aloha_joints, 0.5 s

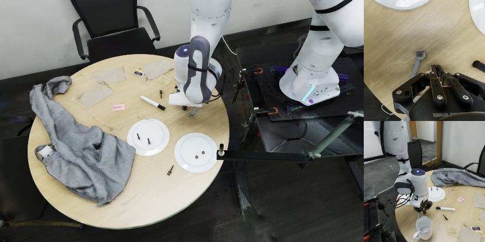R joints -9 50 0 -132 25 183 70, 428 -108 25, 0 -1 -100, 97 -26 0, 12. Camera 546 524 925, -9 -53 -85, -99 16 0
[-0.165, 0.880, 0.006, -2.301, 0.435, 3.198, 1.214, 0.13]

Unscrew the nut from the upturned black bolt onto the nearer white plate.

[-0.150, 0.853, 0.000, -2.318, 0.440, 3.186, 1.220, 0.00]
